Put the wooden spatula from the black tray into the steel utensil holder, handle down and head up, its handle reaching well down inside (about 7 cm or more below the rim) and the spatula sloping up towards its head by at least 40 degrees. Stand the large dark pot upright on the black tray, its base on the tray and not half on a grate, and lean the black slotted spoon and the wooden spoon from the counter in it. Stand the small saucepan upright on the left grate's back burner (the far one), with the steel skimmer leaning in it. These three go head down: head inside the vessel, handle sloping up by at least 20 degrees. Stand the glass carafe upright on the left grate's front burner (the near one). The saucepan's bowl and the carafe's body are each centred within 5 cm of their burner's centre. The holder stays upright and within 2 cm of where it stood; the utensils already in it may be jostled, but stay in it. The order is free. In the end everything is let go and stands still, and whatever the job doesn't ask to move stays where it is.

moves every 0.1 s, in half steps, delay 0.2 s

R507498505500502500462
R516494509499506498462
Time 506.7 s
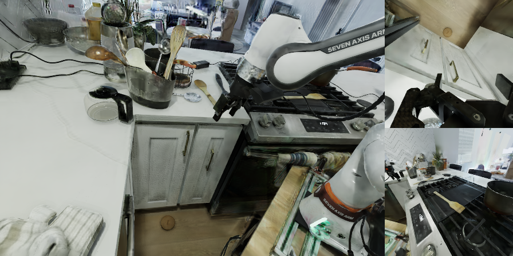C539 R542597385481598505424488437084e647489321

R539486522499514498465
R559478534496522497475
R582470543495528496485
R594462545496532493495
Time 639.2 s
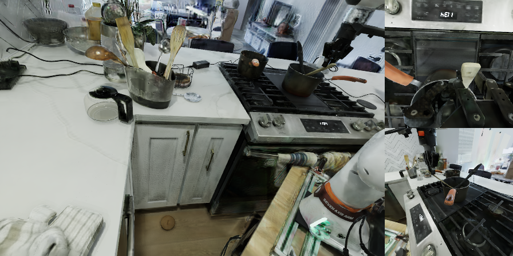C539 R667558459500600495401499485025e648489343

R513516520502504495490
R512514518502504495490
R511514517500504496490
R510514515
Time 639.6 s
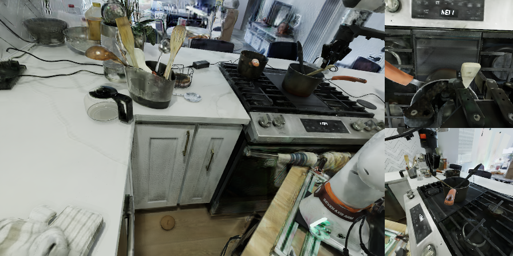C539 R668560460500600496401500485025e648490344

R509512513
R508510511
R508508511
R508508511
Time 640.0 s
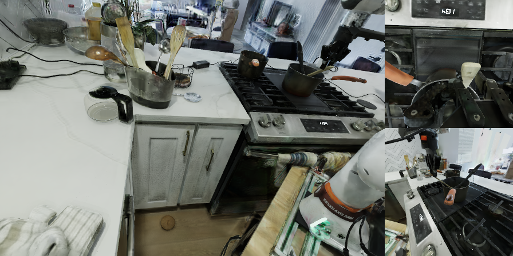C539 R668561460500600496401500485025e647490344

R508508511
R508508511
R507508512
R506504511
R505500509
R504496507
R503494505
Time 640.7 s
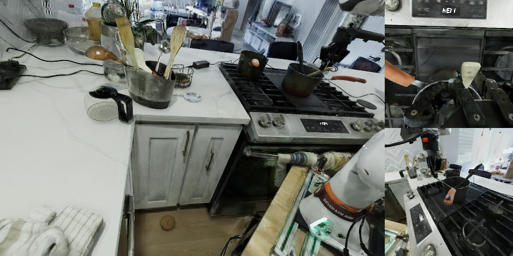C539 R669563461501600496401501486025e647490345

R502494504
R501492502
R500492500
R500492500
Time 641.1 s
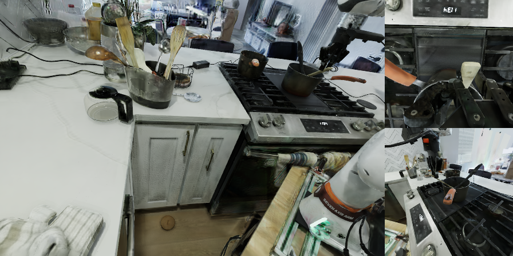C539 R669563462502600496401501486025e646490346

R499492498
R499494498
R500496496
R500498496
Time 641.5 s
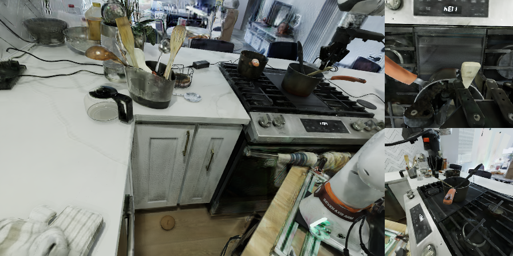C539 R669562462502600496401502486025e646490346

R499500494
R499500494
R499500494
R499500494
R499500494
R499500494
R500500496
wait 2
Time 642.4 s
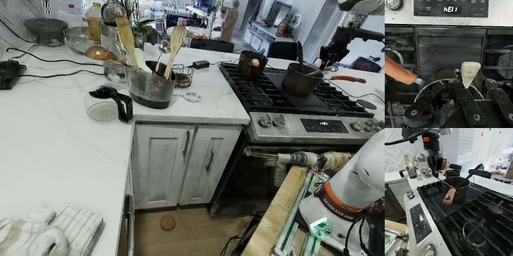C539 R669562462502600496401501486025e646490346

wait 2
R499500498503500501519
R499500498503500501519
R499500498503500501519
R499502498500500500510
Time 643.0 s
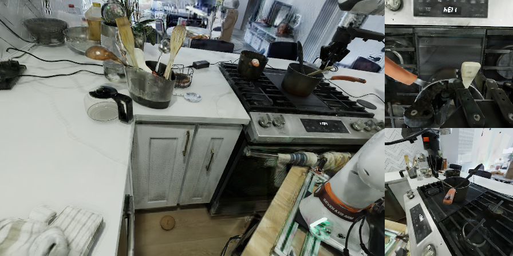C539 R669562462502600496401501487038e646490346

R499504498
R500506500
R500506500
hold
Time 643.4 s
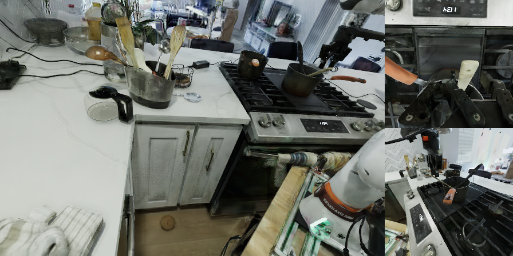C539 R669562461501600496401501487043e647490345

hold
hold
hold
hold
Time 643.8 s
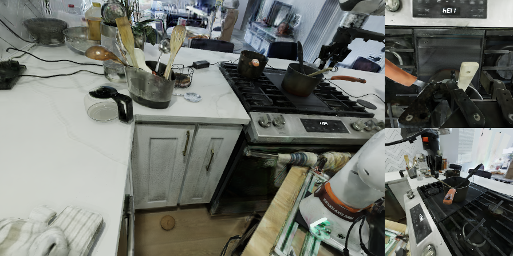C539 R668562461501600496401501487043e647490345

hold
R502494504
R503486501
R502468499
R503450496
R493428490502498499500
R482414483500494500500
R457414478501486502500
R434420474504480503500
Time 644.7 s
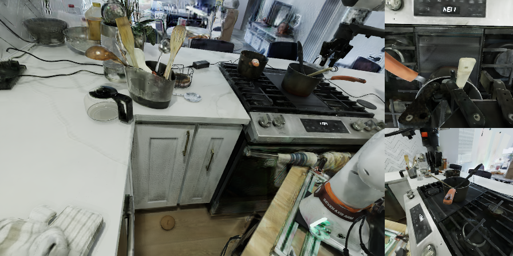C539 R667554461501600498401501485043e648490344

R418440473504476503500
R408458472504472503500
R408474472502472504500
R410490471503472505495
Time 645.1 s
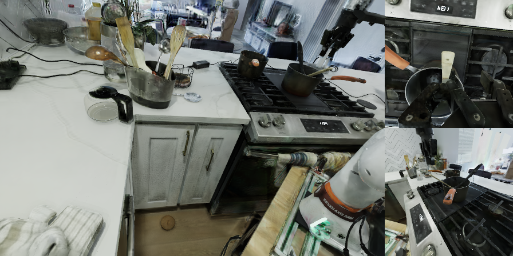C539 R654545460500600501404500473043e650489339

R409500469503470505495
R409504469505468504500
R438506476505474504500
R436508482506472503500
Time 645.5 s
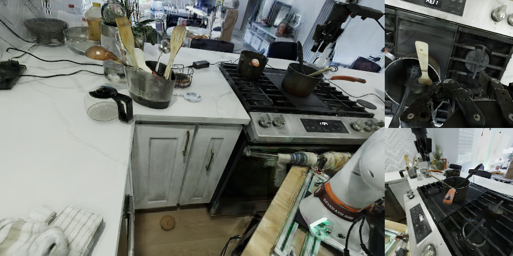C539 R640544456498600502408499461038e651489336

R433512486507470505500
R422514485508466507500
R437512488507472505500
R433512486507472505500
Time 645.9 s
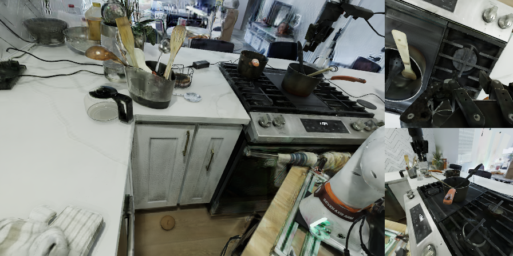C539 R630545454496600504412498452038e653489334

R429512486507468505500
R417514485508464507500
R434512487507472505500
R430512487506472508500
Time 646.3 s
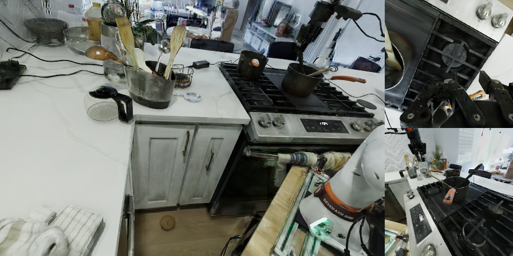C539 R618546452494600507420499440038e653489332

R425512488506470508500
R416512486507464510500
R430510487505472509500
R427512487505470509500
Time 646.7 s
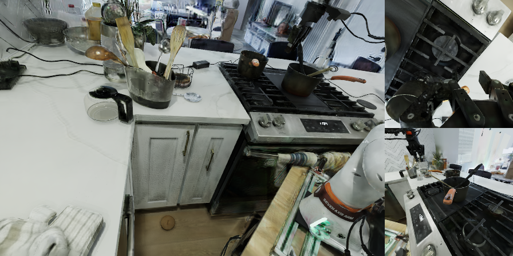C539 R608547451492599509427500432038e654489332

R421512488506470511500
R408514485507466512500
R428512488504472512500
R427512487505472509500
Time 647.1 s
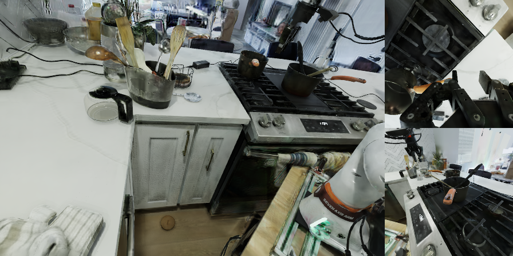C539 R597548449489599510436501423038e653489332

R424512488505470509500
R410514489506466511500
R428514493503472510500
R426520496502474508500
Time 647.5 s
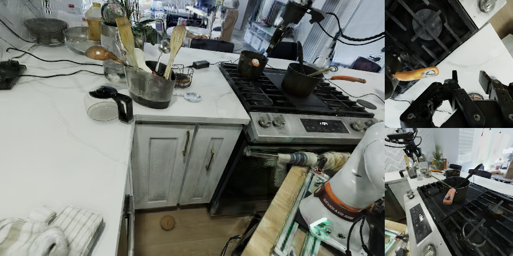C539 R584550446484598512447502415038e652489333

R423526500504474507500
R410530500504472507500
R428526502503478505500
R428532504503478505500
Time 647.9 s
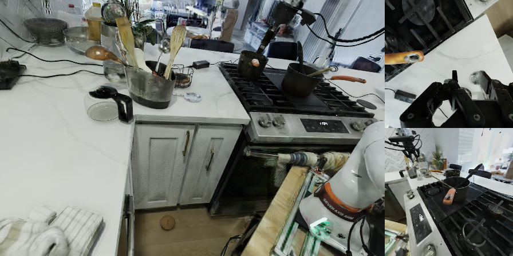C539 R573552444481597512457503410038e650489334

R424536506503480505500
R415542507503478505500
R433536506502482504500
R431540507502482504500
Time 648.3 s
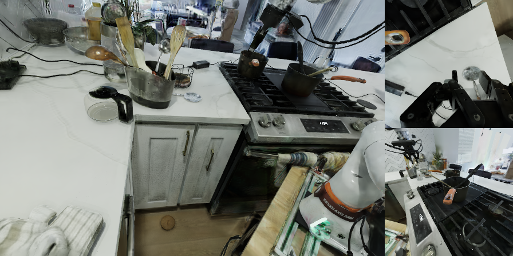C539 R564555443479597512463504407038e646488336

R428542509501482506500
R417546510501482506500
R436538511500486504500
R431542512502486504500
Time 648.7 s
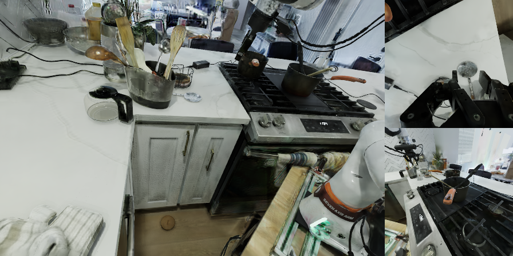C539 R554560442477597512470504405038e641489339

R424542515502484504500
R413544515503482505500
R430534517502486504500
R426538519504486503500
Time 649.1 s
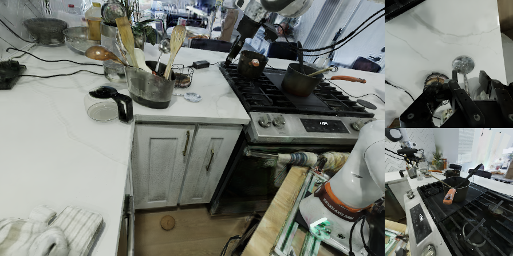C539 R543567441475596511476505403038e635489341

R423538521504484503500
R412542517505482504500
R429534520502486504500
R424538520502484504500
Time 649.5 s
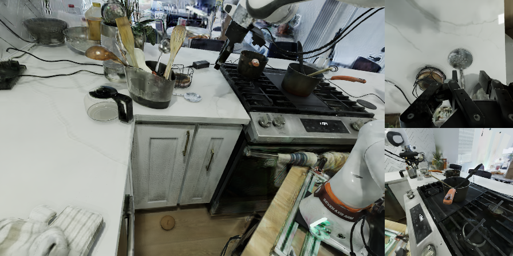C539 R533572440474596511482506402038e628490344

R425538522502484504500
R423538521503484505500
R432534520504486503500
R439532521504488503500
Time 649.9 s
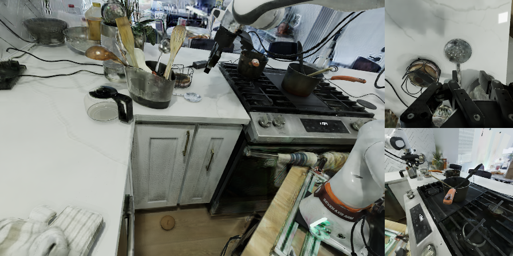C539 R525577440472596510487507401038e622492346

R446528522504490503500
R452524521502490504500
R458520520502490504500
R463518520502492504500
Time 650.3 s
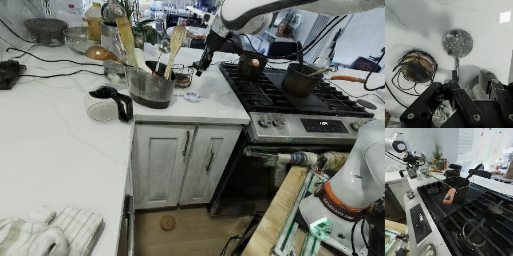C539 R517581440472595510491508401038e616494348

R467514520502492504500
R469514519500492504500
R471514518500492504500
R471516518502492504500
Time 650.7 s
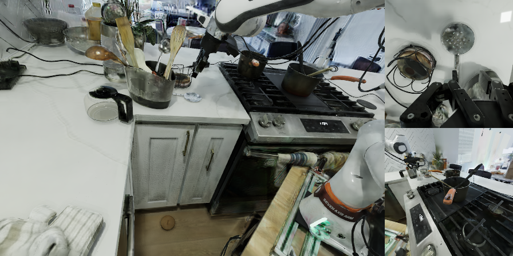C539 R514582440471595510492508401038e614495349

R475514518501494502500
R480512517501494502500
R483508520
R487506518
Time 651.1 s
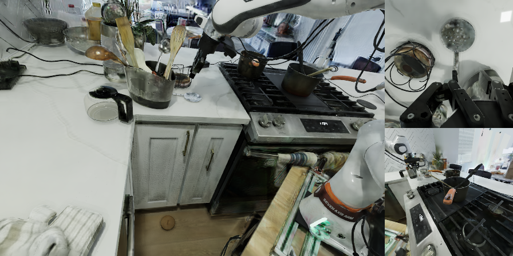C539 R512583440471595510494509401038e612496349

R489506517
R491506516
R493508517
R497506515
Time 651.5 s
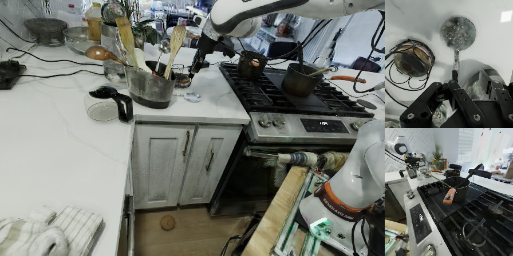C539 R510584441470595510495509400038e611497350

R499504512
R501500506
hold
R501496497
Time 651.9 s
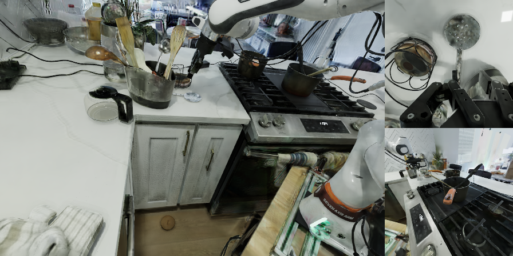C539 R510585443470595510496509400038e610497351

R503498496
R502498495
R502500495
R502500495
R502500495
R502500495
R502500495
R502500495
R502500495
R502500495
R502500495
R502500495
R502500495
R503500496
R501506497
R499514498
R491534500
R484552504
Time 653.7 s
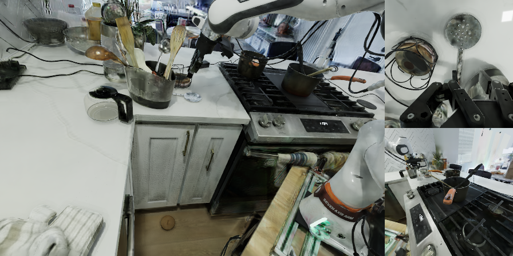C539 R510585443470595510496509400038e609498351

R474570511501498502500
R467584520
R466588525
R466588529505496502500
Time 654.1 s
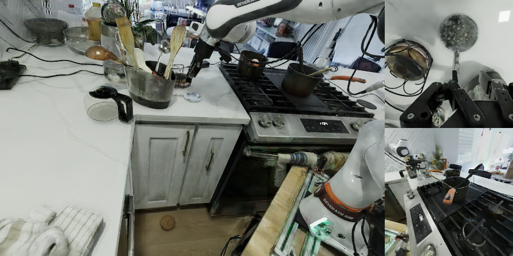C539 R508593441470595507496506400038e606500352

R471576531505496502500
R471566531505498502500
R474552532
R473542530505498502500
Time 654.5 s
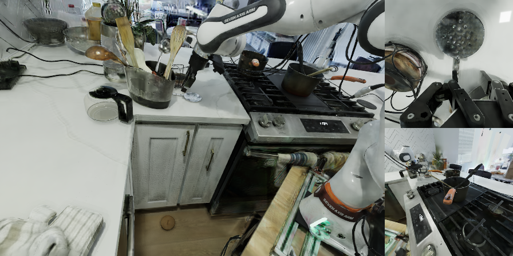C539 R505605441471595507497506400038e601503355

R473534530506498503500
R476528531505498504500
R477524530505498504500
R479522529
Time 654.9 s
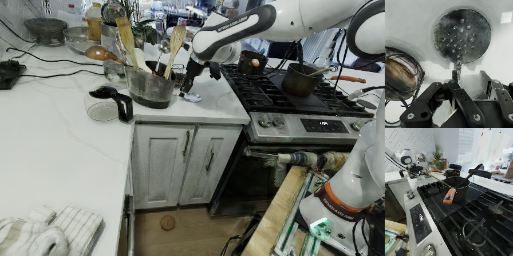C539 R504609442471595507497506400038e599505356

R479520529
R479518529
R481516528
R483514527
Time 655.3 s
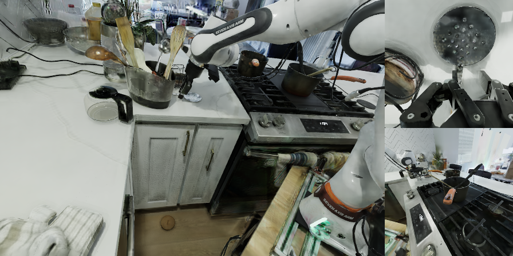C539 R503611442471595507497506400038e598506357

R483510527505498502462
R485508526505498502462
R485508526505498502465
R486508525505498502476
